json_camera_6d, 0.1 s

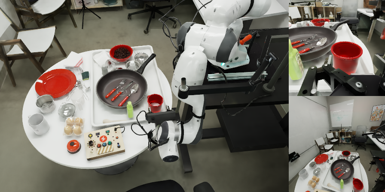R 75 60 1207, -11 -62 78, 99 -12 5, 88. Camera 1072, -1 -63 -78
{"arm": {"position": [0.075, 0.060, 1.207], "rotation": [-0.060, -0.777, -0.627, 0.992, -0.116, 0.049], "gripper": 0.088}}

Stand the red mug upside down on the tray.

{"arm": {"position": [0.068, 0.077, 1.243], "rotation": [-0.035, -0.787, -0.616, 0.992, -0.101, 0.073], "gripper": 0.088}}
